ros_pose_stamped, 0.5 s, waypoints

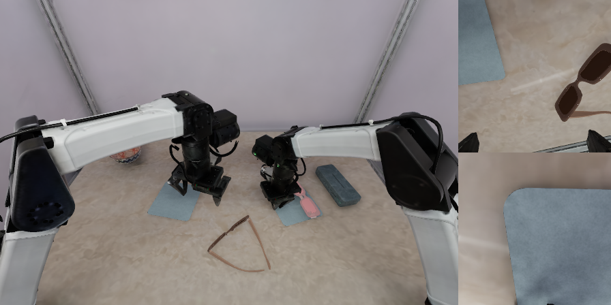R 327 -144 14, -1 -1 -100, 29 -96 0, 15. L 267 76 135, -1 1 -100, -34 -94 -1, 89. Camera -87 3 579, 76 0 -64, 0 -100 0
right_pose: {position: {x: 0.3268, y: -0.1437, z: 0.0144}, orientation: {x: 0.989, y: 0.144, z: -0.008, w: 0.003}}
right_gripper: {position: 0.0148}
left_pose: {position: {x: 0.2668, y: 0.0759, z: 0.1353}, orientation: {x: -0.985, y: 0.171, z: 0.007, w: 0.006}}
left_gripper: {position: 0.0891}

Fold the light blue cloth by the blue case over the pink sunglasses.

right_pose: {position: {x: 0.3272, y: -0.1454, z: 0.0274}, orientation: {x: 0.989, y: 0.145, z: -0.009, w: -0.013}}
right_gripper: {position: 0.0008}
left_gripper: {position: 0.0899}
